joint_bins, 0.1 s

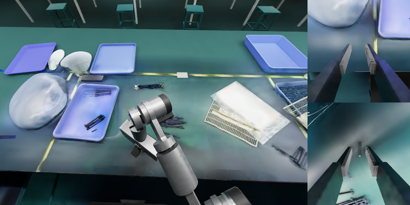R joints 145 -102 -117 -60 17 114 -114, 401 -110 15, -1 -1 -100, 56 83 -1, 24. L joints -110 -80 109 -134 -13 130 -28, 404 397 133, 33 0 -94, -1 -100 0, 24. Camera 274 -154 584, 55 1 -83, 3 -100 0

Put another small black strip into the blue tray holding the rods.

128 128 128 128 128 127 128 69 128 128 128 128 128 128 128 69
